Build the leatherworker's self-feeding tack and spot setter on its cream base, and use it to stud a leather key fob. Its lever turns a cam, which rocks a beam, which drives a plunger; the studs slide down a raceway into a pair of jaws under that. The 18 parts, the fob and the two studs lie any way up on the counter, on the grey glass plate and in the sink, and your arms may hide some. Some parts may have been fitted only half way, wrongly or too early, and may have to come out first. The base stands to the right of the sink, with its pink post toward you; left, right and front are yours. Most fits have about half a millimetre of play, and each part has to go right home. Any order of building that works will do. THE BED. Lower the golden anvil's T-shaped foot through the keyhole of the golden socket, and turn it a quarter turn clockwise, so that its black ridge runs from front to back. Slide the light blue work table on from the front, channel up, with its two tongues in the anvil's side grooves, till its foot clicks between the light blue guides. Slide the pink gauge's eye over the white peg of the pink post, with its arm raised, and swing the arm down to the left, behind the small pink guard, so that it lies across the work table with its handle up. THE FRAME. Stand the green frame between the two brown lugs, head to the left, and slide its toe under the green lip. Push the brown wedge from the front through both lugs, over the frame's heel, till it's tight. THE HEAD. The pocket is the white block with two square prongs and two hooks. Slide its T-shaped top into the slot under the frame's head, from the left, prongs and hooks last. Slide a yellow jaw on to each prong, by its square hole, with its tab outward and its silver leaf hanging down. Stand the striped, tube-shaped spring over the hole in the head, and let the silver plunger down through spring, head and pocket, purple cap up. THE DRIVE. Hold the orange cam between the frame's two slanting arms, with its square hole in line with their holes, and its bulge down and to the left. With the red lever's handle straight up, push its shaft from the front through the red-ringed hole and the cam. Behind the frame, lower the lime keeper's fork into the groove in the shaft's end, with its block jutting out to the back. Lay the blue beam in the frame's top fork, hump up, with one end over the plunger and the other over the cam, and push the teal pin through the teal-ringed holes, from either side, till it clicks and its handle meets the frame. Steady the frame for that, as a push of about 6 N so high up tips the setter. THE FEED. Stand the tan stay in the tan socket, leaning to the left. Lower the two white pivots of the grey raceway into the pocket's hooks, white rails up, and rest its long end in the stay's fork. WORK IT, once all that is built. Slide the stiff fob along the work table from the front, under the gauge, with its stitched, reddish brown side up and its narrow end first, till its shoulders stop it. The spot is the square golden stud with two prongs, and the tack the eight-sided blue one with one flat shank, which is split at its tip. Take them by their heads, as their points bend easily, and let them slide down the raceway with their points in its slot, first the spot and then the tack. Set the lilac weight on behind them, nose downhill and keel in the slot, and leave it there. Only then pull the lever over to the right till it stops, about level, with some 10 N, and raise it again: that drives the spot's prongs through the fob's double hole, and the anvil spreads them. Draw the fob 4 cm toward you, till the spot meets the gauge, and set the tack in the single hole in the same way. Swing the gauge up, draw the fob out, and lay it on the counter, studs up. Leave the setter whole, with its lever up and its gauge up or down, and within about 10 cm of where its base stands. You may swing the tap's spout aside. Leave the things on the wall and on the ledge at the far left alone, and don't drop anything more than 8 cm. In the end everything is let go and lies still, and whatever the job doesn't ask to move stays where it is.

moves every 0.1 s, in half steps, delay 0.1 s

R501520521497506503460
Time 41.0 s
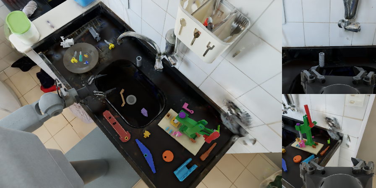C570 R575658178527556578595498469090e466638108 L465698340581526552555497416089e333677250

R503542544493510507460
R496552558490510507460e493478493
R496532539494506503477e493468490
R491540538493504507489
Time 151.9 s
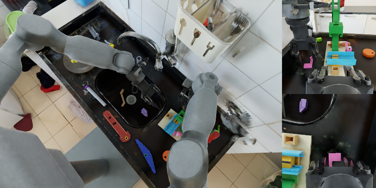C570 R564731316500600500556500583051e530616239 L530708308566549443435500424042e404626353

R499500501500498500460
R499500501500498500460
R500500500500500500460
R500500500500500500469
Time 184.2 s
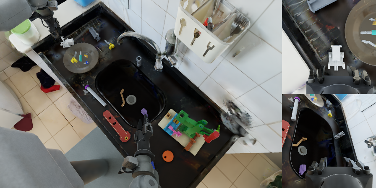C570 R503693293499548588555427541043e536611153 L380717420500600499516499401062e342625344

hold
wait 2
L515516502
L527530502
L527530500
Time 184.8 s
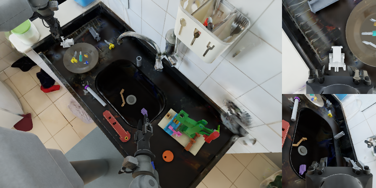C570 R503693293499548588555427541043e536611153 L382718421500600500516500401063e343625344

L510528499
L503526500
L503526497
L504522499
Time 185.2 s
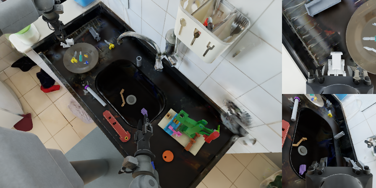C570 R503693293499548588555427541043e536611153 L385723421500600500516500401063e346628345

L504520499
L503516497499498499500
L500516497
L499516501e506494503
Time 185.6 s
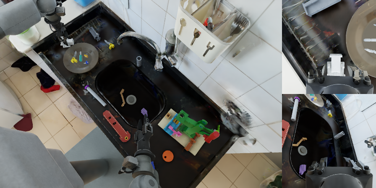C570 R503693293499548588555427541043e536611153 L385727421500600499517499401063e347629345

L501516499e507494505
L497508500
hold
hold
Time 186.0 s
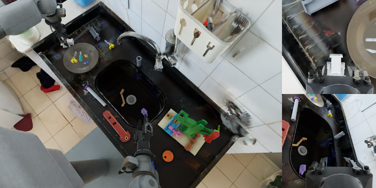C570 R503693293499548588555427541043e536611153 L385729420501600499517499401063e348629346

hold
L501502501500500500460
L503500500500500500460
L501500499500502500460
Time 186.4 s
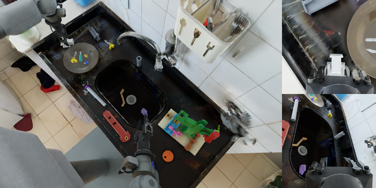C570 R503693293499548588555427541043e536611153 L385729421501600499517499402049e348629346

L500500500500500500460
L500500500500500500460
L500500500500500500460
hold
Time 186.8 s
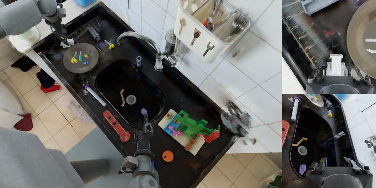C570 R503693293499548588555427541043e536611153 L385729420501600499517499401046e348629346

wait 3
L500492500
L500484500
L499464501
L500450500
L525452485500502494490
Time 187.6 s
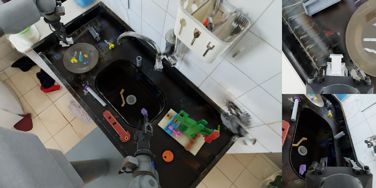C570 R503693293499548588555427541043e536611153 L385724420500600499517499401046e346627346

L546462468498506489490
L558466457496508484490
L535478473498506489490
L535484473496506490490
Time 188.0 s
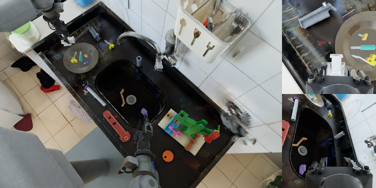C570 R503693293499548588555427541043e536611153 L393717415508600497514496401046e342624344

L548486461496506487490
L560482453496508484490
L535488470497506491490
L538492470496506490490
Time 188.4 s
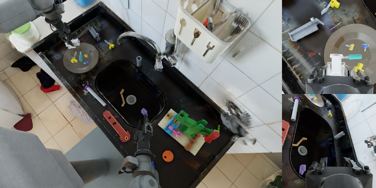C570 R503693293499548588555427541043e536611153 L402714408516598494509493401046e339623343

L550492462495506486490
L560492453495508483490
L535494470499506490490e492488497
L535494470499506490490e493488498
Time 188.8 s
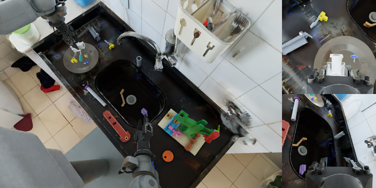C570 R503693293499548588555427541043e536611153 L411712401525596491505489401046e338622342

L547492462496506487490
L560494450495510483490
L537498469498506489490
L535496470497506491490
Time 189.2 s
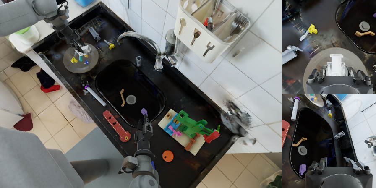C570 R503693293499548588555427541043e536611153 L421711394534593487499487401046e337621341

L547492462496506487490
L561492451495508483490
L538496467498506489490
L538496467498506489490
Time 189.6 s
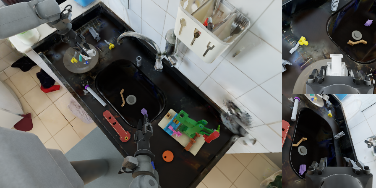C570 R503693293499548588555427541043e536611153 L430710387541590484494485401046e337621341

L550494459495506486490
L558494451494508484490
L539496469498506489490
L538500467498506489490
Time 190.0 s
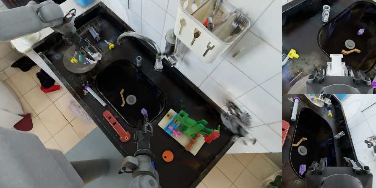C570 R503693293499548588555427541043e536611153 L439709379549585479488483402046e337622341

L550500459496506487490
L561502449496508484490
L541500465498506489490
L535504467496506490490
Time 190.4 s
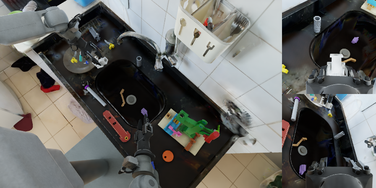C570 R503693293499548588555427541043e536611153 L448709372555580476483482403046e338624342

L550508462495508486490
L560514450495508483490
L537510469496504490490
L535506467496506490490
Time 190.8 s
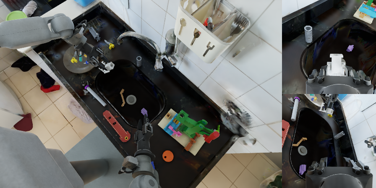C570 R503693293499548588555427541043e536611153 L457711365561573471477482404046e341628342

L548502461495508486490
L558504451494508484490
L535504470496504490490
L536498472498504489490
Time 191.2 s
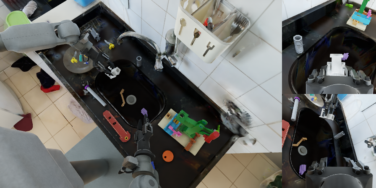C570 R503693293499548588555427541043e536611153 L466711357566567466471481406046e344631343

L550494462498506486490
L561492449495508483490
L538496465496506490490
L537496469496504490490
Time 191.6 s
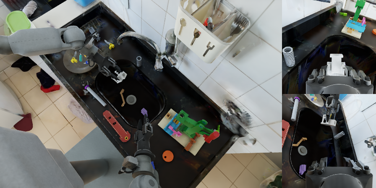C570 R503693293499548588555427541043e536611153 L476710350571560462465482408046e348635344

L550492462495506486490
L560492450495508483490
L536496472496504490490e517530495
L535496473496504490490e519532494
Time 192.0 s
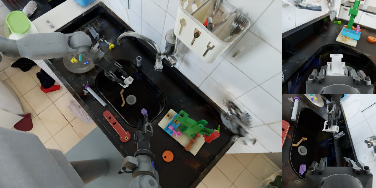C570 R503693293499548588555427541043e536611153 L485709343574552457460483410046e352640344

L548494466495506486490
L560492453495508483490
L536496472498504489490
L535496473498504489490
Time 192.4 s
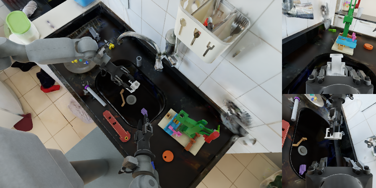C570 R503693293499548588555427541043e536611153 L494708335577544453455485412046e358647343

L547494465496506487490
L560492453494508484490
L536496472496504490490
L535500473496504490490
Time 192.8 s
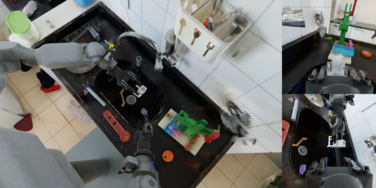C570 R503693293499548588555427541043e536611153 L503706328578535448450487415046e364652343

L547498465496504487490
L558496451495508483490e547546481
L535498470496504490490e529534484
L536496474496502490490
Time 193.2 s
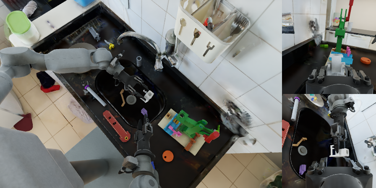C570 R503693293499548588555427541043e536611153 L512705321579526444445490417046e372658341

L548492469496504487490
L560492453495508483490
L536496474498504489490
L535498476496504490490
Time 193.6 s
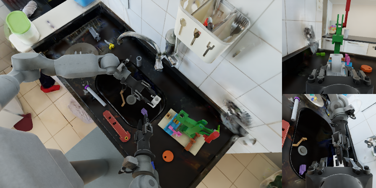C570 R503693293499548588555427541043e536611153 L521704314579517441441493419046e380664338

L548496466496506487490
L557492455496508484490
L538496476496504490490
L529500484497502494490e533518480
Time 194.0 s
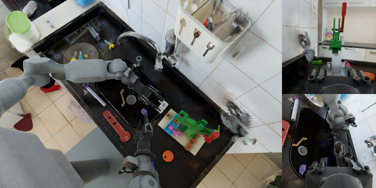C570 R503693293499548588555427541043e536611153 L530703307577509437437496422046e389668334

L529498481499502493490
L531494477496502490490
L522500485497502494490
L517500492499502496490
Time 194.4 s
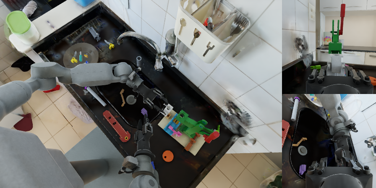C570 R503693293499548588555427541043e536611153 L535702302576504436436498424046e395671331

L514496492
L514496492499502496490
L514496492
L514498492499500496490
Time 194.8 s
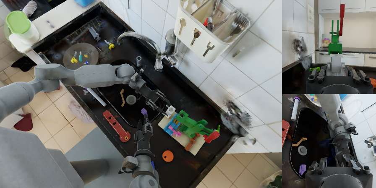C570 R503693293499548588555427541043e536611153 L538702301576502434434499424046e399671329

L512496492
L509500495499502499490
hold
hold
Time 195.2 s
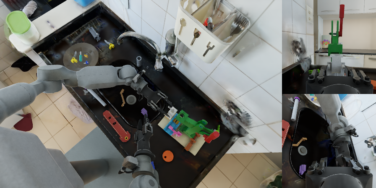C570 R503693293499548588555427541043e536611153 L540702299575500434434500425046e401672328

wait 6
L503500497
L506500495
L510498493
L510500493
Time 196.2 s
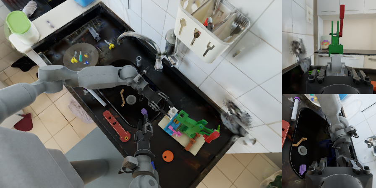C570 R503693293499548588555427541043e536611153 L541701299575499434434500425046e403672328

L509502495
L506504495
L507502496
L507502496
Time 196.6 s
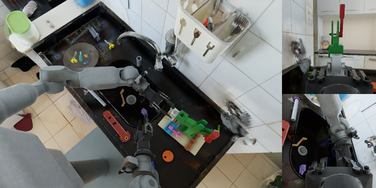C570 R503693293499548588555427541043e536611153 L542701297575499434434500425046e404672327

L507502496
L506502495
L504500496
hold
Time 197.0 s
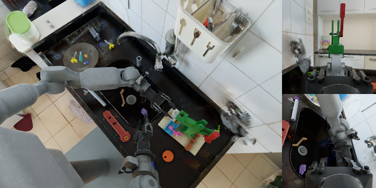C570 R503693293499548588555427541043e536611153 L544701296575499434434500425046e405672327

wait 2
L509500495
L516500488
L512500489
L509500492
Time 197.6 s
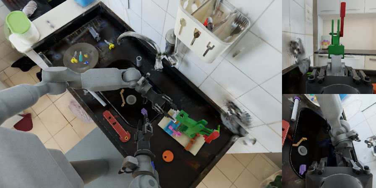C570 R503693293499548588555427541043e536611153 L545701295575500434434500425046e407672326

L512500492
L512500489
L509500495
L507500496
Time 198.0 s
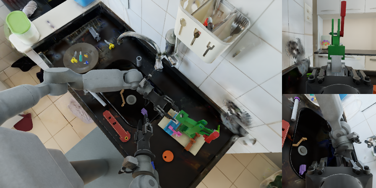C570 R503693293499548588555427541043e536611153 L547701293575500434434500425046e408672326

L507500496
L506500495
L504500496
hold
